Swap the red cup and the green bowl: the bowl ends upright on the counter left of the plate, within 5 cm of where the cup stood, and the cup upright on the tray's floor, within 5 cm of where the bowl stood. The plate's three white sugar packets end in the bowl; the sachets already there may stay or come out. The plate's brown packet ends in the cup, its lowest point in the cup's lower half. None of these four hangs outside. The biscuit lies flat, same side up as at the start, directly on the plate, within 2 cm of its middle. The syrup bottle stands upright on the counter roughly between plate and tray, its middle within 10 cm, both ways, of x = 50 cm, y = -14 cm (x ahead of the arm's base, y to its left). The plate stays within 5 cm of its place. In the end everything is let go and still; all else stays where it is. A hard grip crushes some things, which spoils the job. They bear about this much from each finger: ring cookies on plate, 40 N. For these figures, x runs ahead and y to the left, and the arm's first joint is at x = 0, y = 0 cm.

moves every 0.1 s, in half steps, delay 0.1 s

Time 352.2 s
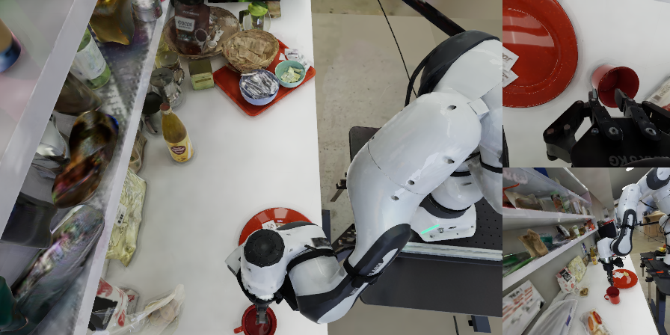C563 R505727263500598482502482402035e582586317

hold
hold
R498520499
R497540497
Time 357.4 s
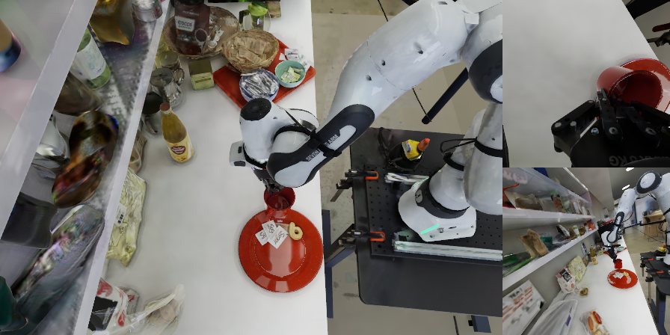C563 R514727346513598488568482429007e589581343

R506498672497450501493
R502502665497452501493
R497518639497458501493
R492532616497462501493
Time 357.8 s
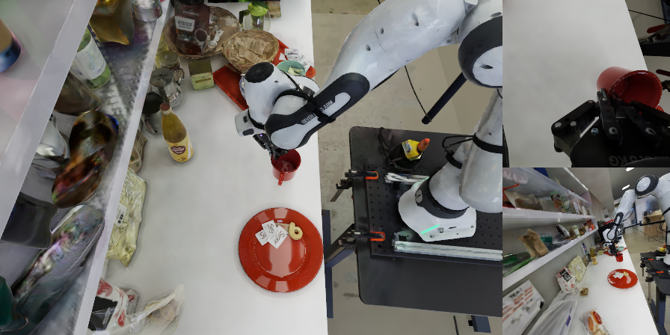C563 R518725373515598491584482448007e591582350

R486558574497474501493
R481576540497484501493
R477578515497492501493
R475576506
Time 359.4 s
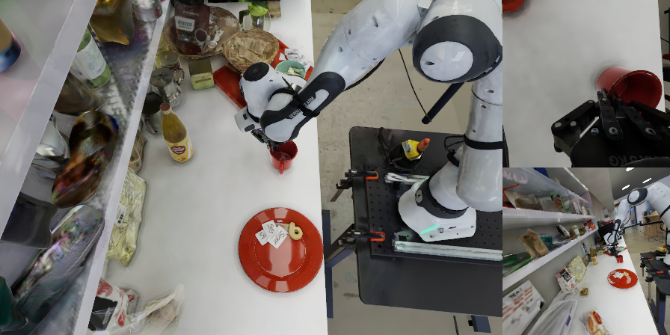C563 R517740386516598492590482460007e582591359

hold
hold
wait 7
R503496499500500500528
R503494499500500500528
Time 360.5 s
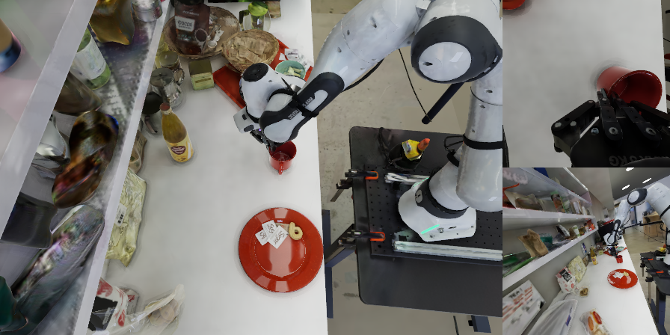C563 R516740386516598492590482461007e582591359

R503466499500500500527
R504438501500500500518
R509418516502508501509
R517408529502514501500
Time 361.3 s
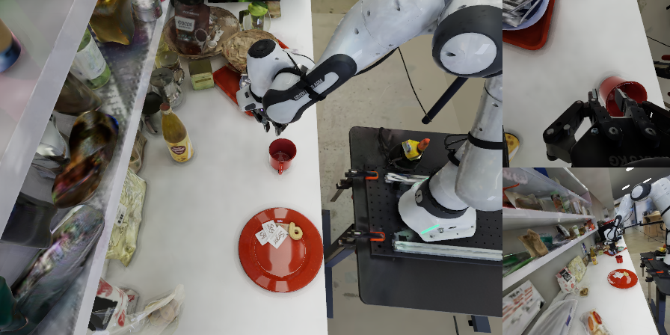C563 R518728399511599497583489446035e589586358

R562514677521594518500
R557516678523596519500
R548520674523594519500
R541522674523592519500
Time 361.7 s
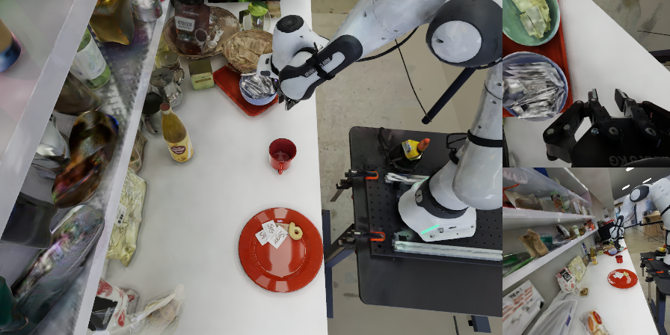C563 R529728427503600506553504415035e591587364

R529522657519580518500
R522522640516570514500
R510518603510554512500
R502516577509542510500
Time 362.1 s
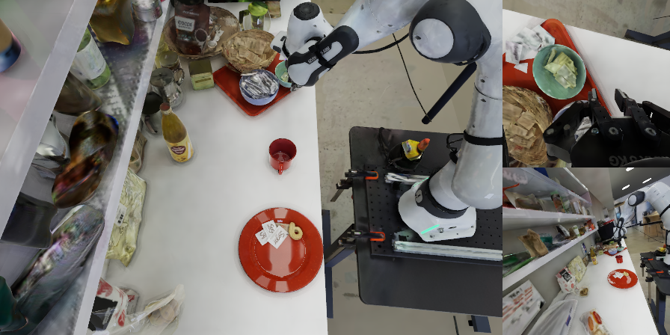C563 R536730448500599516520515403035e590591369

R494512547506528506500
R492508527502518505500
R491506514501512504500
R492504510501508503500
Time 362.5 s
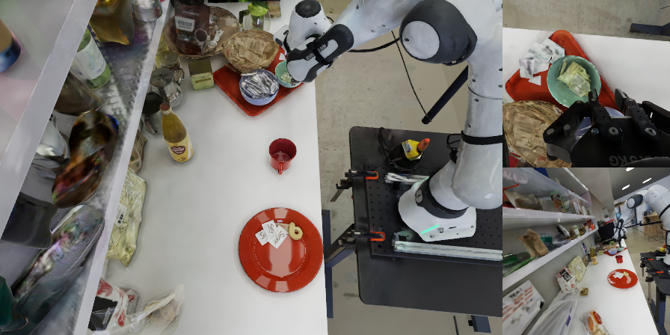C563 R537731456500598519506519402035e588594372

R493504508501508503500
R493504508501508503500
R495504507499506502500
R496504505
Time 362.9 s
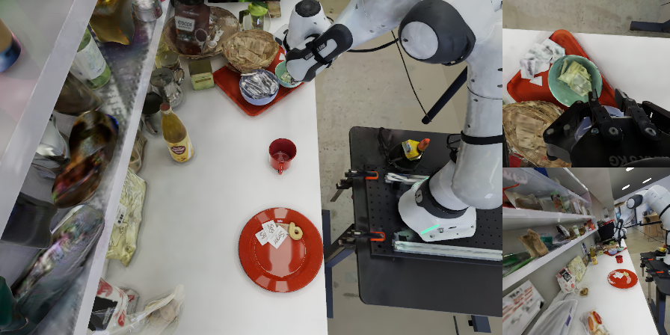C563 R536731457499598519503519402035e588594372

R497502503
hold
hold
hold
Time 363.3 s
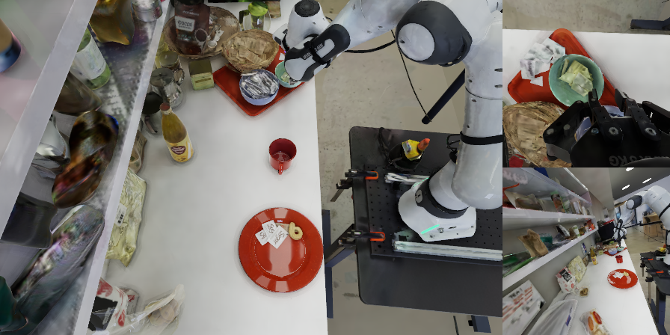C563 R535732458499598519502519402035e587595372

hold
R503498499
R503498497
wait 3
R517512506500478500500
R530526517500454500500
R532546518500454500500
R527564518501466503500
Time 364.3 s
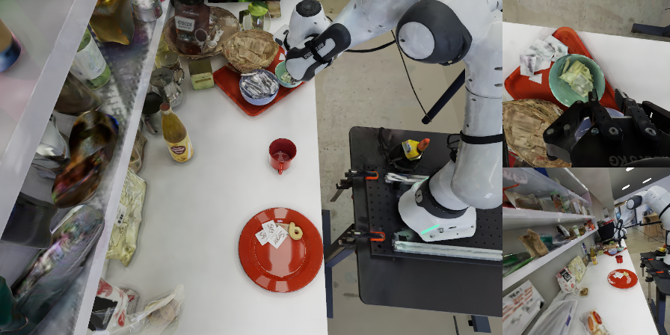C563 R537733459498598519512519403035e588596374

R514564509501478503500
R499560502501486503500
R492538499503490503500
R488520504503492503500
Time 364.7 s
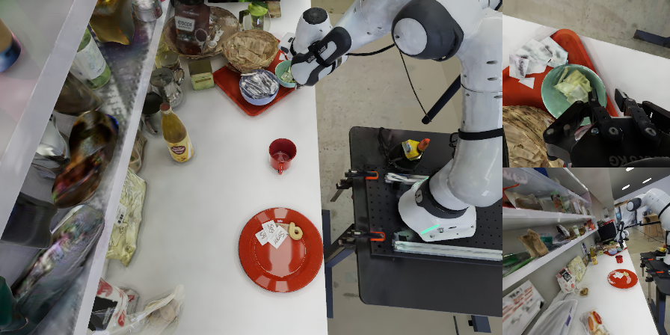C563 R541742460497598518521518404035e589599378

R489506507503494503500
R490500509503494503500
R491500507503494503500
R492502505503494503500
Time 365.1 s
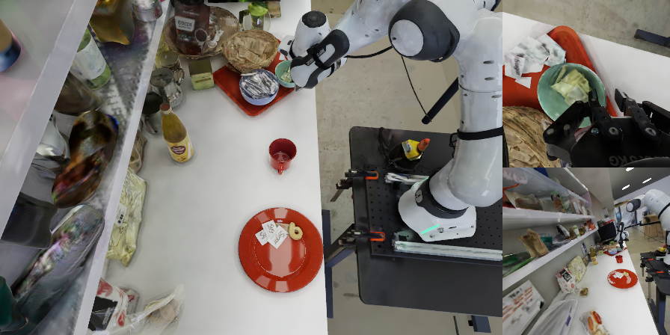C563 R541743460497598518522518404035e588600379

R494502504501494503500
R499504504
R501502504
R501502504
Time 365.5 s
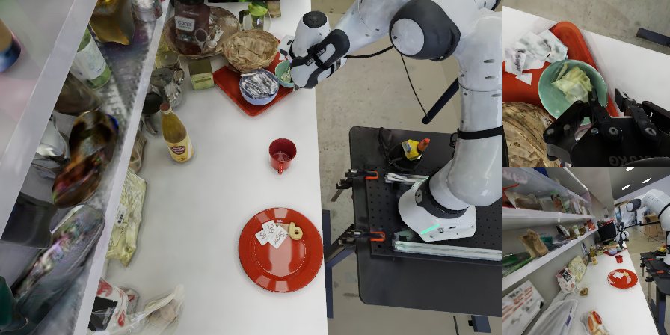C563 R540743460495598518524519405035e588600380

hold
hold
hold
hold
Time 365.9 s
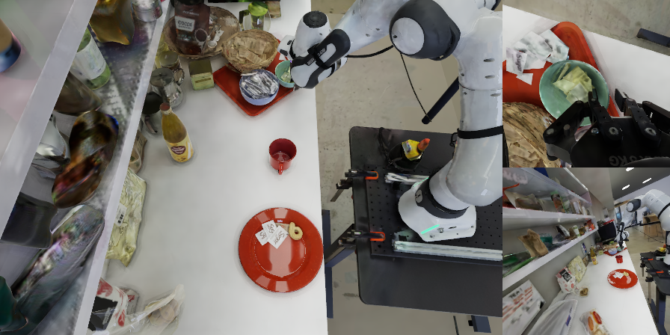C563 R540743460495598518525519405035e589601380

hold
hold
R501500498500502500465
R501500498500502500465
R501500498500502500468
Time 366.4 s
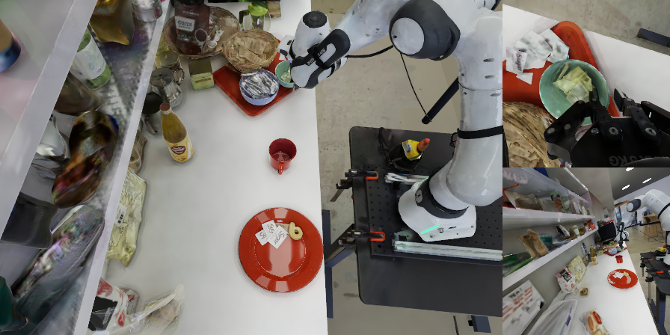C563 R540743460495598518525519405032e589601380

R501500498500502500477
R501500498500502500487
R501500498500502500495
R501500498500502500495
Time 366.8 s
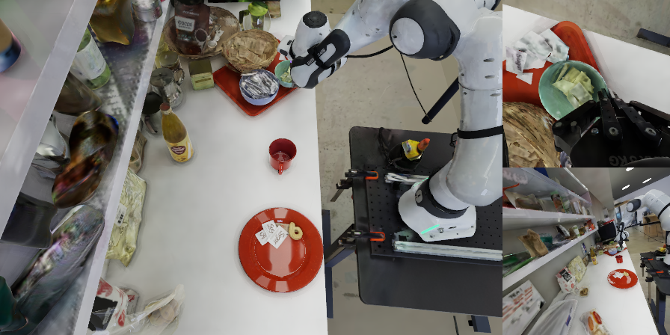C563 R540743460495598518525519405005e589601380

R501500498500502500495
R501500498
R501500498
R501500498
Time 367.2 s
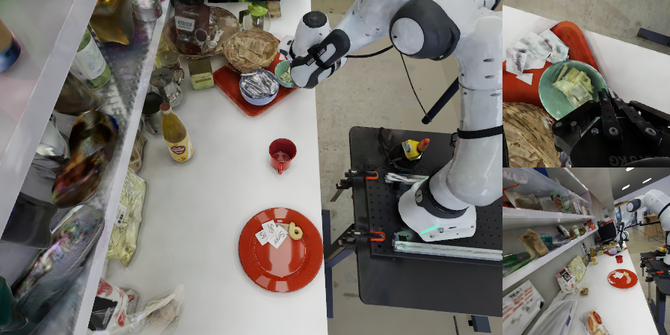C563 R540743460495598518524519405005e589601380

R501500498
R506476502
R511454504
R511418504
R513384505
R514364490
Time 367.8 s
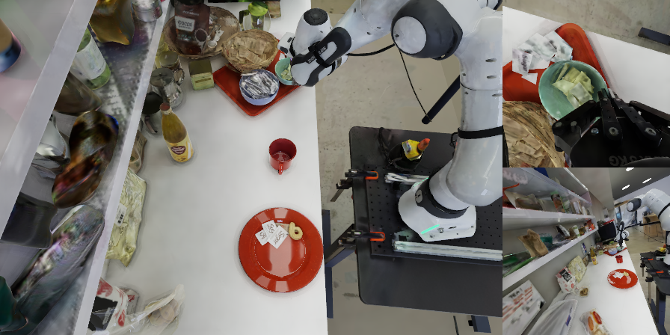C563 R540740462494598519523520405005e590599379

R513354475
R510380438
R507408405
R499446355
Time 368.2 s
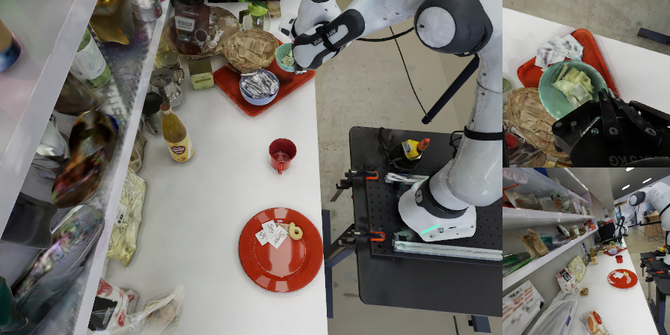C563 R538722461494598520523521405005e595590372

R495470320
R494480298
R492480293
R493478295
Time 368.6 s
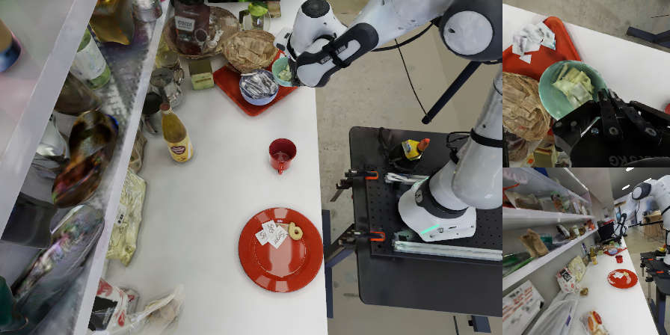C563 R535720441496598518524519405005e597583363

R494474298
R495474302
R494474304
R492476308
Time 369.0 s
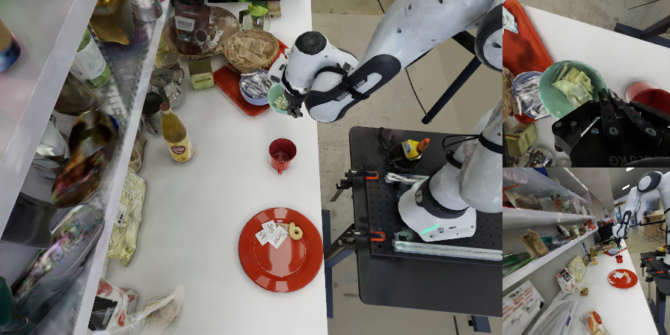C563 R531720411496598518524518405005e601577351

R491478307
R488478309
R489480313
R490482316
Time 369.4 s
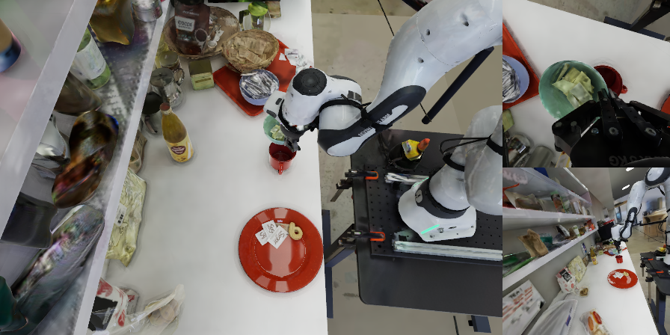C563 R527720381495598518524519405005e605574342

R490484320
R490488322
R489494324
R488500326
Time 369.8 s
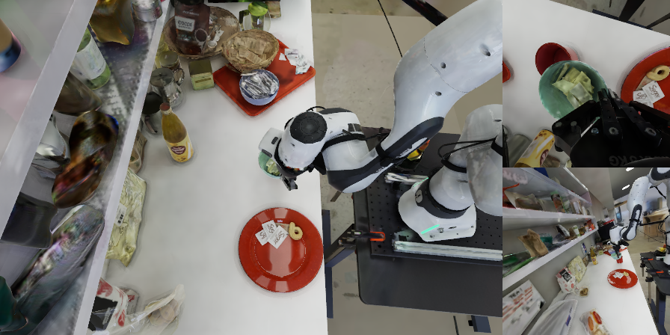C563 R522720347494598517524518405005e606573335

R483506328
R476514330
R470522330506500496495
R466528328504500495495
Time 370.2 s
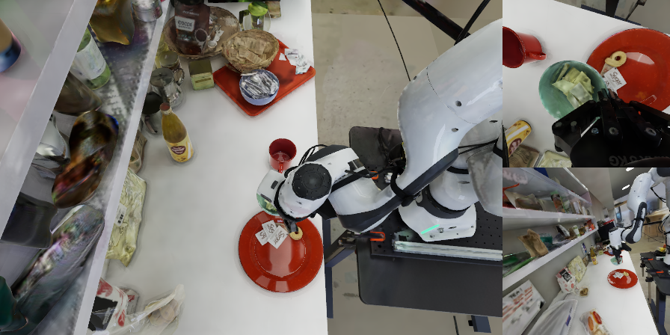C563 R521720322493598517524518405005e604573329

R463532325504500495495
R461534324504502495495
R460534322506502496495
R458534321506502496495
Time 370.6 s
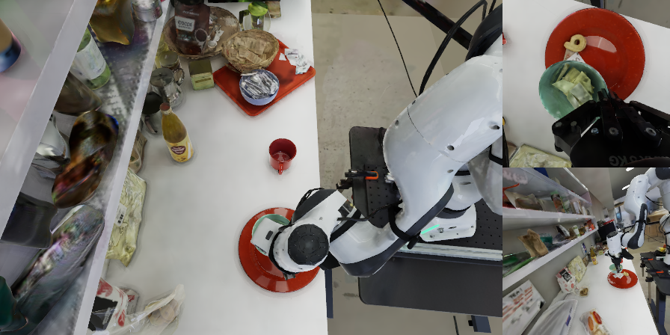C563 R517724290493598517524518405005e594578322

R456534321506500496495
R455534322505500498495
R455534324
R459534343505502498495
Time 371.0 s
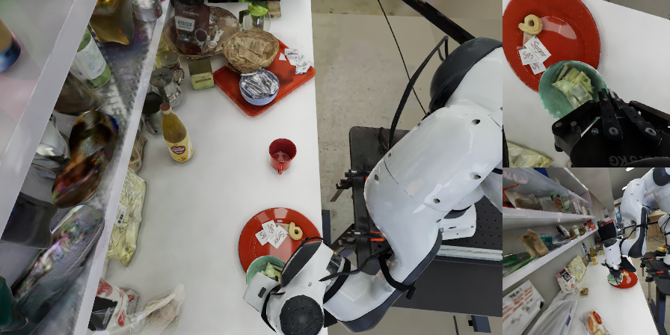C563 R514728266493598517524518405005e584585313

R462536363506502496495
R468548406506500496495
R472560441505500498495
R477560475
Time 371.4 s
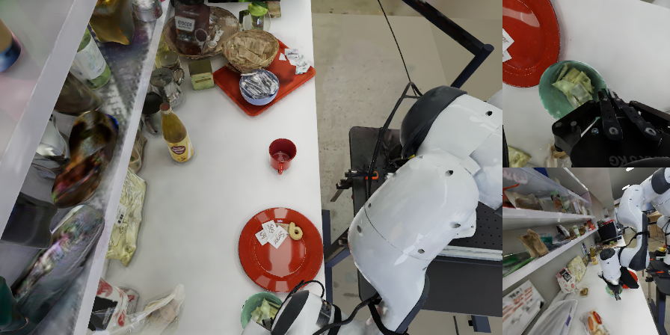C563 R510734242494598517524518405005e576596302

R481556495505500498495
R482540502
R485526501
R485512499
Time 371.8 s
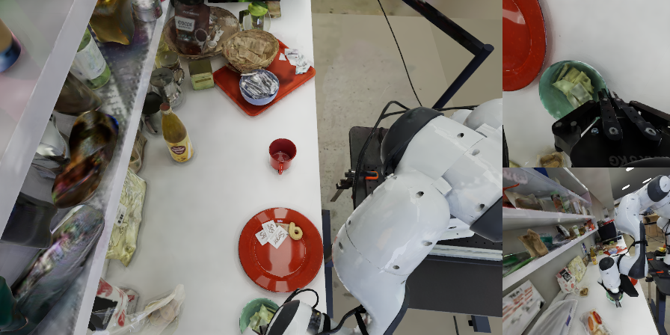C563 R510743240496598518524518405005e571603299

R488502498
R488498498
R490496498
R489496500
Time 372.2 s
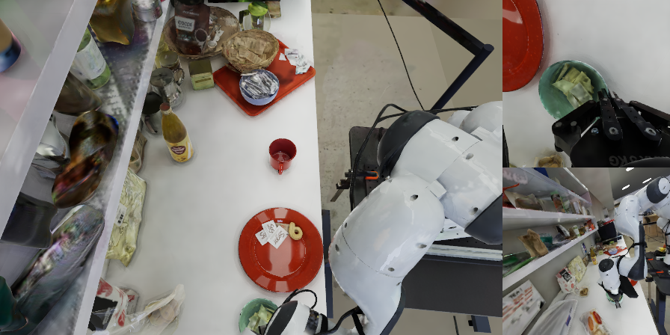C563 R509744240496598518524518405005e570604299

R489496500
R491498501
R496498501
hold
hold
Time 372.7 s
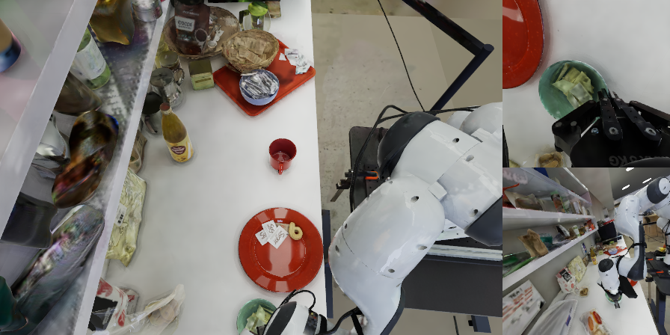C563 R508744240495598518524519405005e571605298

hold
hold
hold
hold
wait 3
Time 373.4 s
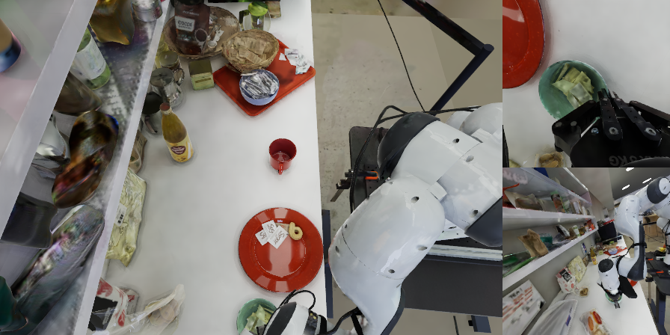C563 R508744240495598519524519405005e571605298

hold
R500498500500500500540
R500496500500500500540
R500476500500500500540
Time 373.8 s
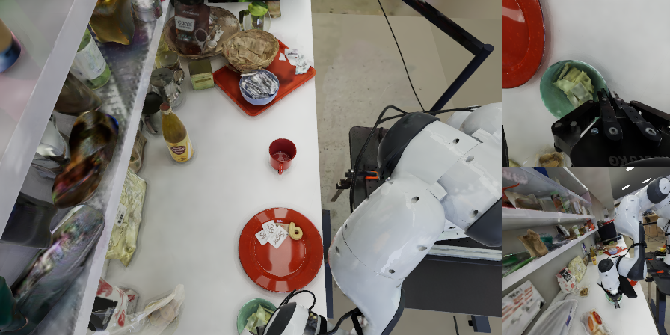C563 R508744240495598519524519405011e571605298

R502456501500500500540
R506440513500504500540
R510428525498508499540
R521446565494522500531
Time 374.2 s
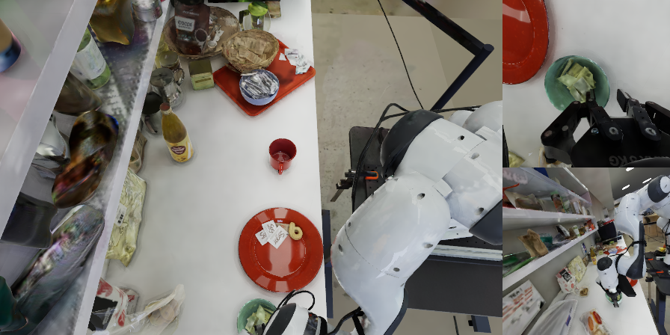C563 R506740240494598520524521405047e572603299

R533466603490536498522
R542490649485550499513
R546506674481558500500
R549512688480564501500
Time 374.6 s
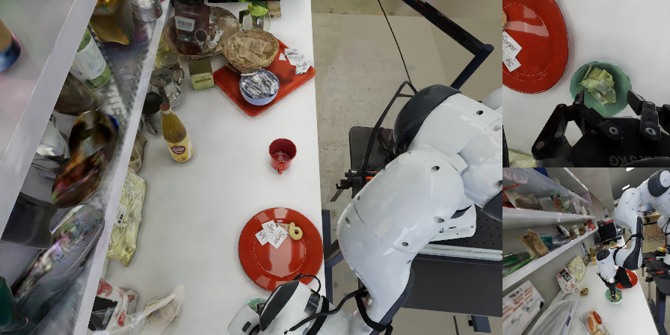C563 R506736254496598519508519402073e575596305

R553510689480568503500
R554506685479568505500
R555504679479568505500
R552502669481566506500
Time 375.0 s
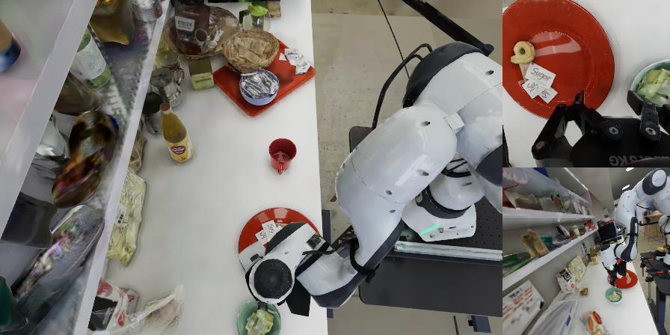C563 R510740282501599512477512403073e577590317

R548500662481564506500
R543498634485556507500
R538496613487548508500
R529494578489534507500
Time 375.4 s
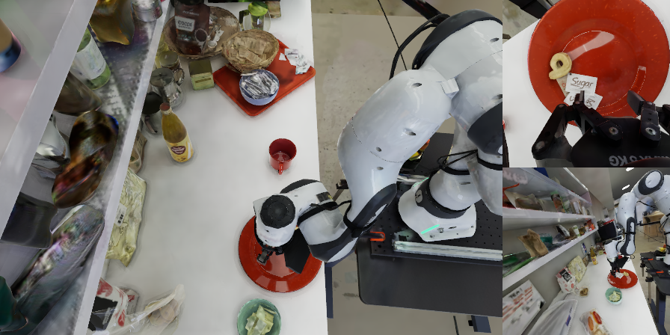C563 R514742307502600505449505414073e580586326

R525492554490526505500
R517490529492516505500
R514490514494510506500
R511490504494504504500
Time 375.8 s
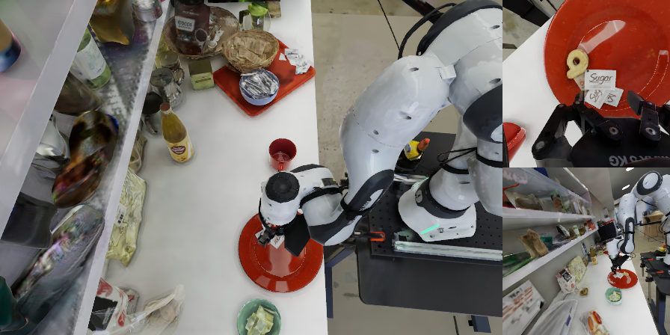C563 R516743315502600502439503421073e581585330

R513490500496504505500
R510488502496504505500
R510488502496504505500
R510490502
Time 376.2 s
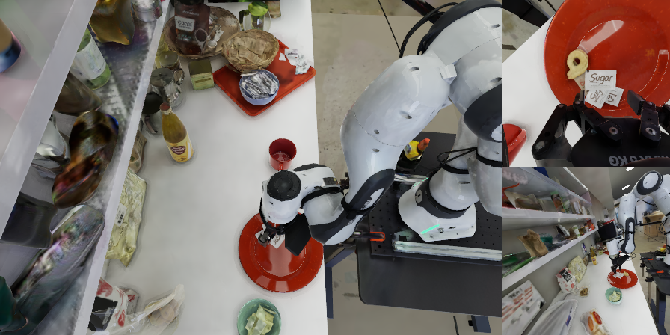C563 R517742315501600501438502422073e581585330

R508492503
R504496501
hold
hold
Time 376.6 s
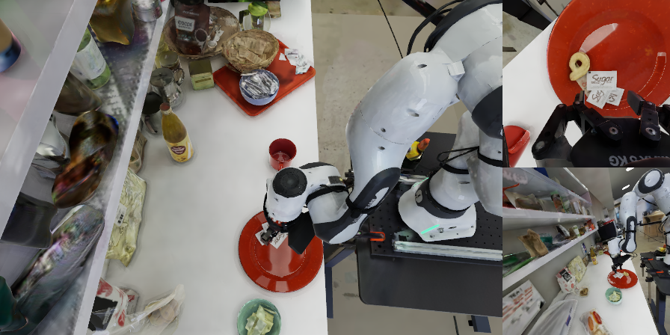C563 R518741316499600500437500422073e583584330

hold
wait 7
R499526497
R501548496
R501560498
